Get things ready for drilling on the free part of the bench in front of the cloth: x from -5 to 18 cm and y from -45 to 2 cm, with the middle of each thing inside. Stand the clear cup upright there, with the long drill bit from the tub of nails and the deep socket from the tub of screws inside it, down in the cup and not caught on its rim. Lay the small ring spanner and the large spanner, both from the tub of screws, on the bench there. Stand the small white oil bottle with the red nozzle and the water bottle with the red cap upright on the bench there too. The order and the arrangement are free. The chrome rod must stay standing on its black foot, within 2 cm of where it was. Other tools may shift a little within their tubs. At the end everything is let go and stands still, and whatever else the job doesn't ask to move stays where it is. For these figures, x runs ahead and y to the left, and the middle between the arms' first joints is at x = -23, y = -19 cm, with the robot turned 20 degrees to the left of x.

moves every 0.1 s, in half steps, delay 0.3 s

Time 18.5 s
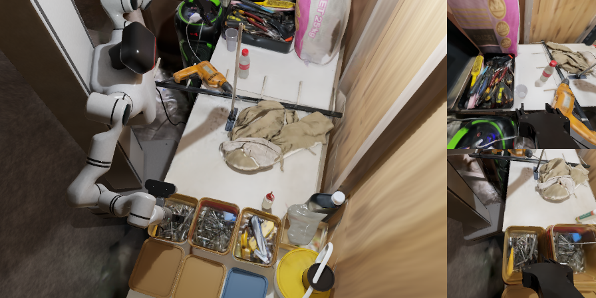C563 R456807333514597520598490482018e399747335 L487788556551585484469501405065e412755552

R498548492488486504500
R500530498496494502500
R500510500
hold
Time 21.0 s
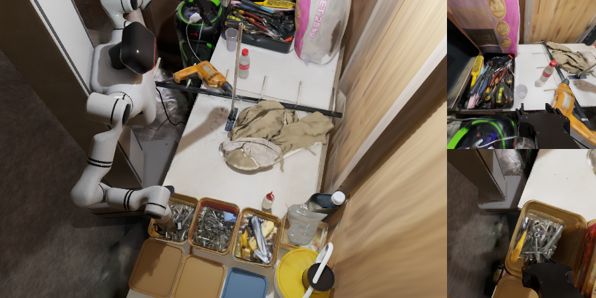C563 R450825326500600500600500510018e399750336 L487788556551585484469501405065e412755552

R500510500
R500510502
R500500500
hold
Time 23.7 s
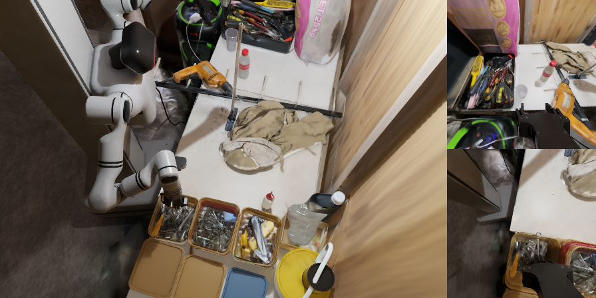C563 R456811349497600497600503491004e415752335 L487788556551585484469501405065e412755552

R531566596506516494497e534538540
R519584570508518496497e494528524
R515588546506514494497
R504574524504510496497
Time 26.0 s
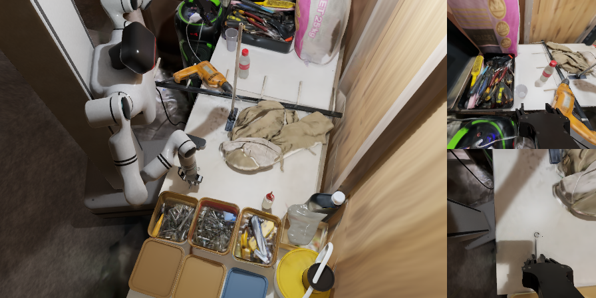C563 R466834379501600500595499468020e427763346 L487788556551585484469501405065e412755552

R492440472498560502500
R490446470500558502500e506472472
R488452464502560502500e496462462
R491454454500560500500
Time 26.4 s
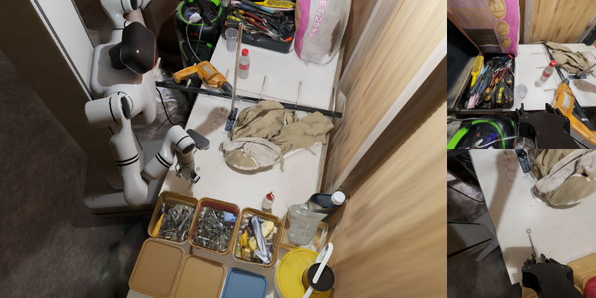C563 R465822376499600501580501440022e429761345 L487788556551585484469501405065e412755552

R485462452500562502500
R483470452500560502500e470468468
R481478450500562502500e458462464
R483482446500562500500
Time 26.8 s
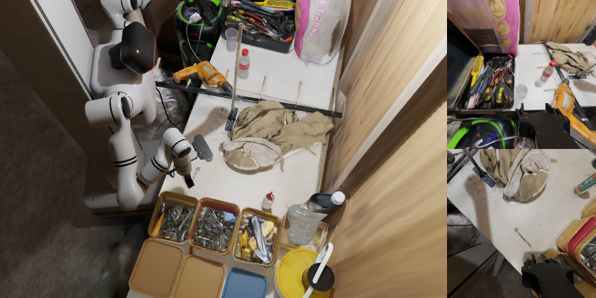C563 R463812369500600503545502411022e427756340 L487788556551585484469501405065e412755552

R483492450502562500500
R483500454502564502500
R482512458502564502500e446476485
R484520464502564500500e444474487
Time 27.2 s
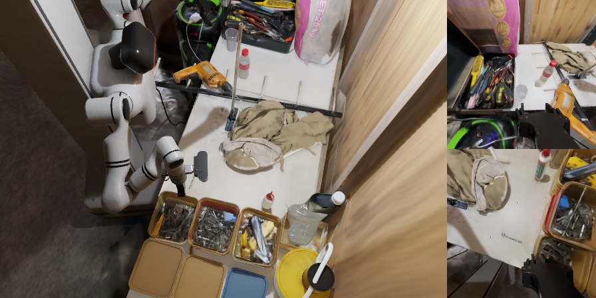C563 R460808360500600503506503400022e421752335 L487788556551585484469501405065e412755552

R486530464500562500500
R488540472500558500500
R494548486500540500500
R496552494502524500500e476516518
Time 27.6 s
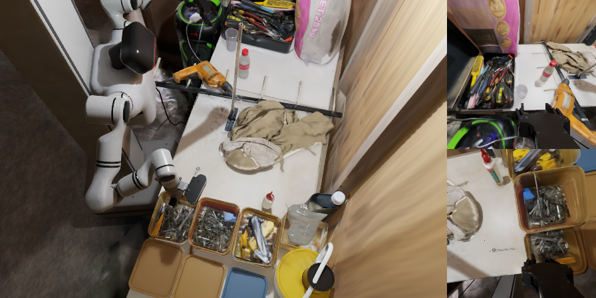C563 R457811351502600504455505411022e410750334 L487788556551585484469501405065e412755552

R500532500502512500500e484506508
R496510498
hold
hold
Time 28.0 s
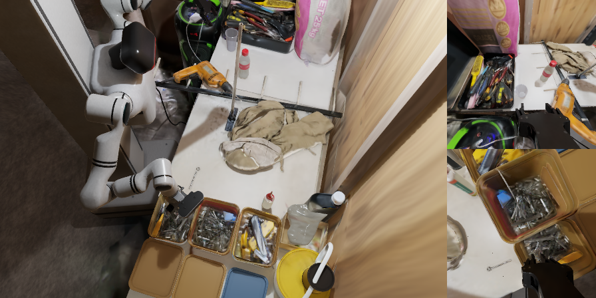C563 R456820348503600504434505425022e404753337 L487788556551585484469501405065e412755552

L504516498500490492500
L508532496500480484500
L508558490498464474500
L512572488498454466500
L510586484496450462500
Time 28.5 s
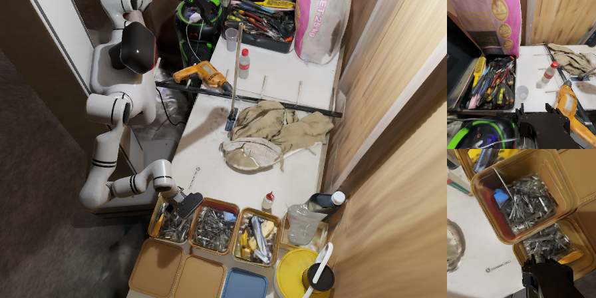C563 R456820348503600504433505426022e404753337 L488789556555582487473503404065e409759547

L512586484496448460500
L508580482494448462500e392498351
L504572490494450466500e385466423
L492558506500462476500
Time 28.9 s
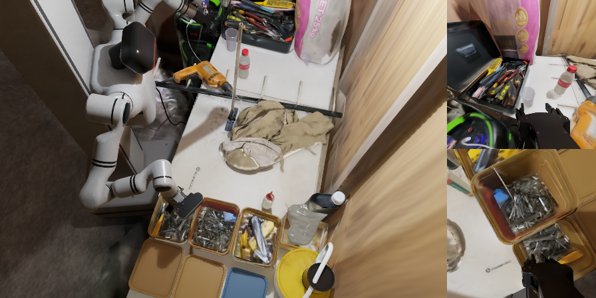C563 R456820348503600504433505426022e404753337 L491801555573568505500508400065e399775523

L492542504504474482500
L496518504502488490500
L496506502
L498500504
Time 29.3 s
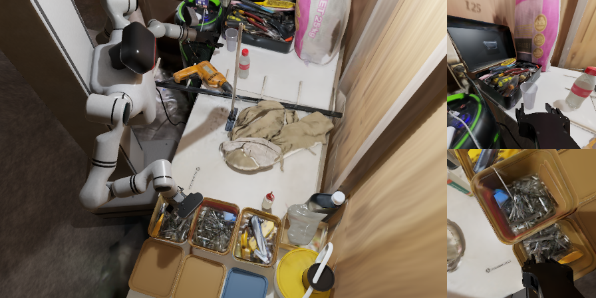C563 R456820348503600504433505426022e404753337 L494815552582551527531501405065e382773502

hold
hold
L516506506500498502500
L532512514
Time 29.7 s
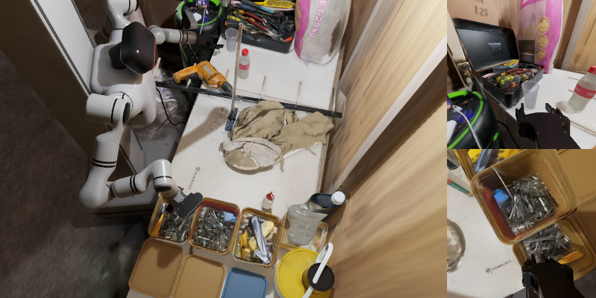C563 R456820348503600504433505426022e404753337 L494817552582547532536500407065e379772501

L546512513500498500500
L546512513
L544510510
L542508512
L538506510
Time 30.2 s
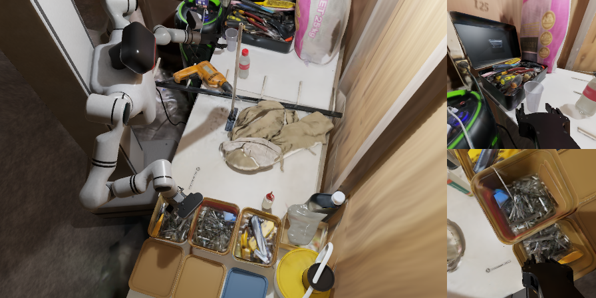C563 R456820348503600504433505426022e404753337 L498819555581548534539500408065e385775503

L534504510
L520502504
L510498502
hold
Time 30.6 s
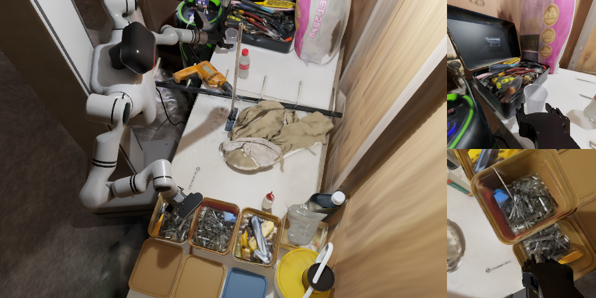C563 R456820348503600504433505426022e404753337 L506822558581548534539500408065e392777506

hold
hold
hold
L500500500502500498494
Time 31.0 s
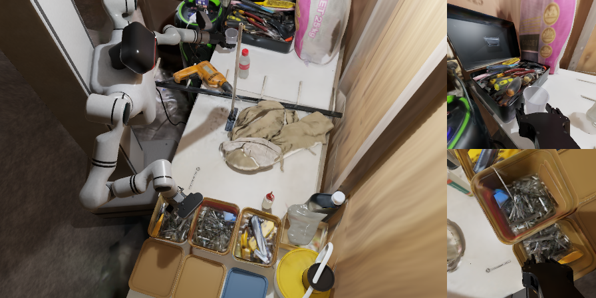C563 R456820348503600504433505426022e404753337 L508823558581548534538500408065e394777507

L500500500502500500494
L498502498500500500488
L500498500500500500488
L500498500500500500488
L500500500500500500488
L500500500500500500494
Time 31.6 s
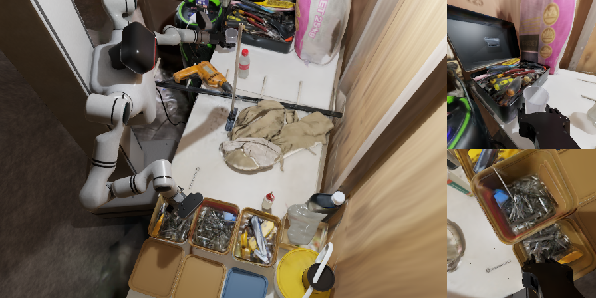C563 R456820348503600504433505426022e404753337 L508823559581547534538500408055e394777507

L500500500500500500494
L496474496500500500494
L492450492500500500504
L490424468500514498500
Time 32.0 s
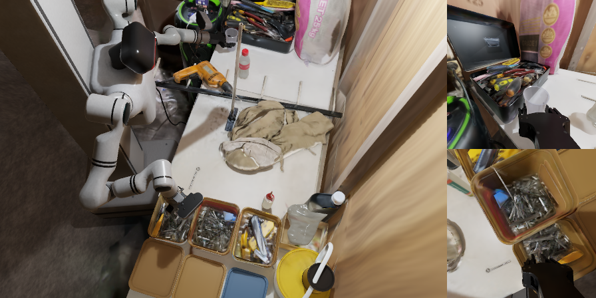C563 R456820348503600504433505426022e404753337 L508822559581547534538500408052e394777507

L487414444500528500500
L485422418502542502500
L485442396502552502500e441438623
L481464382500558504500e449422633
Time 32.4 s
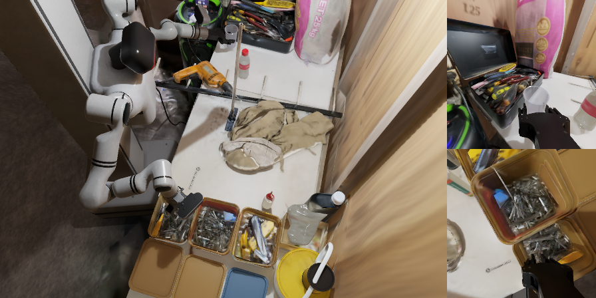C563 R456820348503600504433505426022e404753337 L508810553584546528532499405052e390775510

L477476384504560502500
L473484378502558502500
L467490380502556502500
L465490378500556500500
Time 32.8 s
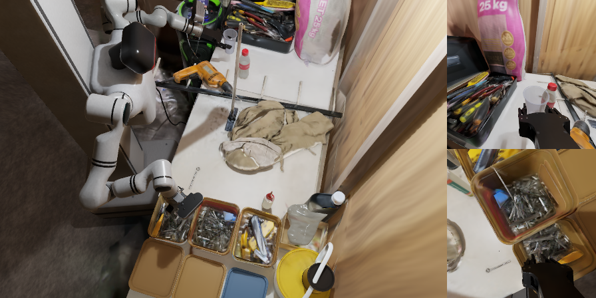C563 R456820348503600504433505426022e404753337 L505799530588547494494500400052e381764532

L461494380500554500500
L459496386502550502500e546472539
L457496382502548502500e538510508
L457494370500546500500
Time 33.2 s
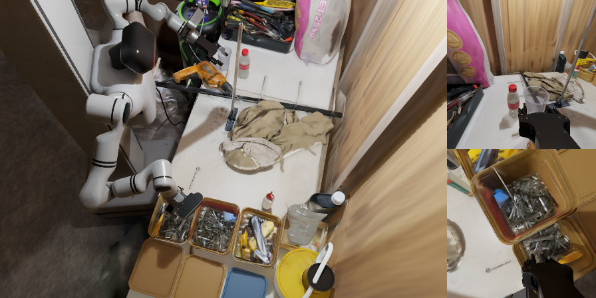C563 R456820348503600504433505426022e404753337 L498797503578547459454501411052e384748551

L459494368502546498500
L469492370508544494500
L477492368512542492500
L489490366516538486500
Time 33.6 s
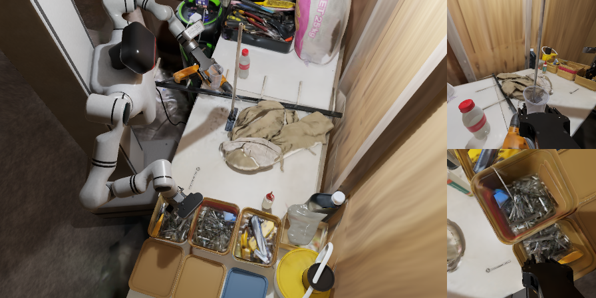C563 R456820348503600504433505426022e404753337 L489797478560549436427501432052e394747555

L495488364516534484500e601576431
L508486362520532480500e611572409
L518486360522530476500
L535486366526528468500
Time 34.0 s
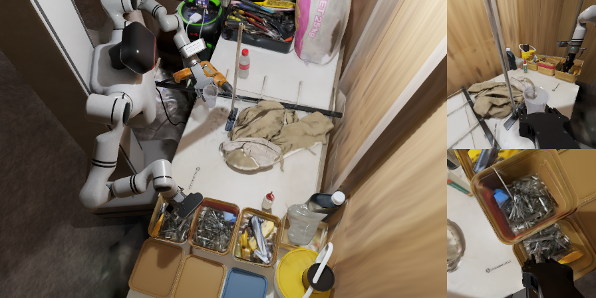C563 R456820348503600504433505426022e404753337 L485797453544553427412511455052e413756550

L545490370530528464500
L559490379534526458500
L569490387537524454500
L579490399535520450500
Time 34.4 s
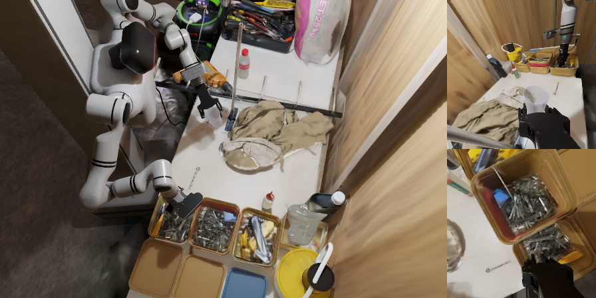C563 R456820348503600504433505426022e404753337 L491796427540559430409533477052e436765529

L587492409533518450500
L579494427526514458500e557436423
L567492443520510466500e547436439
L550490465514506476500
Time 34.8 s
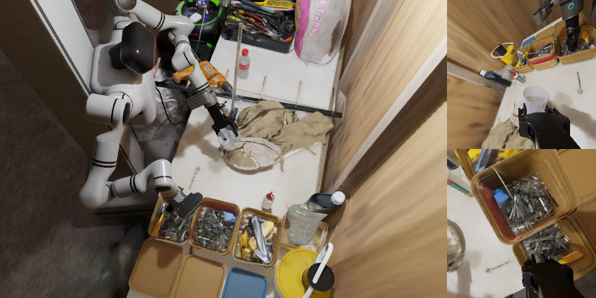C563 R456820348503600504433505426022e404753337 L507795407550562439423564502052e454759507

L532492478508502486500
L510496486504502496500
L504498496e510482498
Le508486502
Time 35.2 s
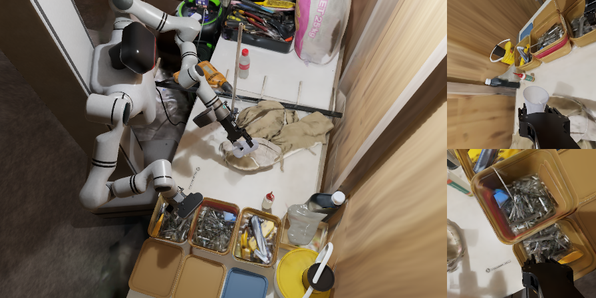C563 R456820348503600504433505426022e404753337 L520795397559558445438577515052e462750496

L504498502
hold
hold
hold
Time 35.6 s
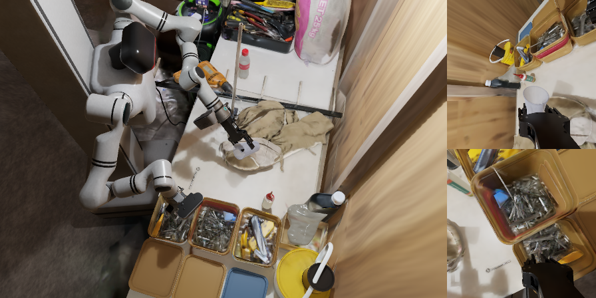C563 R456820348503600504433505426022e404753337 L520795396559559445439577516052e463747494

hold
R502502498
R502506494498502502500
R500508494496504502500
R502506496
R502504496498502502500
R502506494
R500506494498502504500
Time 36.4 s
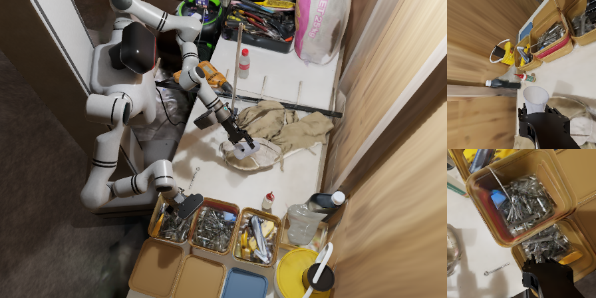C563 R456821347503600503432504427022e404753337 L520794396560558445439578516052e463747494

R500506494
R502506496498502502500
R500508496
R502510500
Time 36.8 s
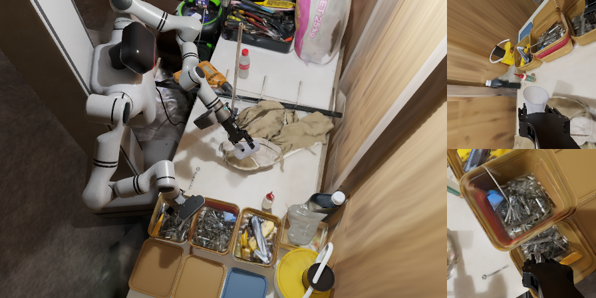C563 R456822346501600501430501428022e405754338 L520794396560558445439578516052e463747494

R502508500
R500508500
R500510500
R500510500
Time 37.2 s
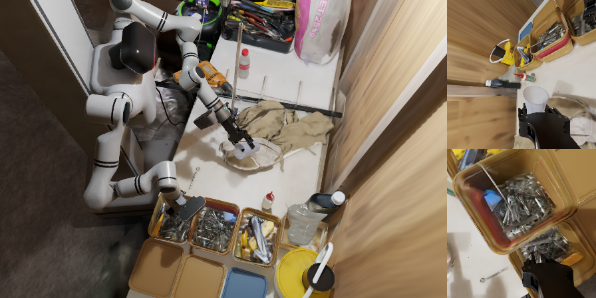C563 R456824345500600500430500429022e406754338 L520794396560558445439578516052e463747494

R498508500
R498508498
R498508500
R500508500
